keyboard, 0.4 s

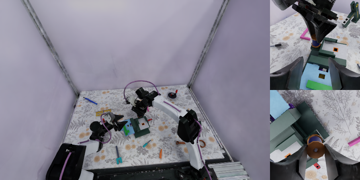R 18 757 491, -46 87 16, 26 -3 96, 32. L -89 707 415, 81 -7 58, 58 -1 -81, 47. Camera 879, -1 72 70, 100 2 0

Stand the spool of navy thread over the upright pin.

R> a1 r1 w1 i1 z33
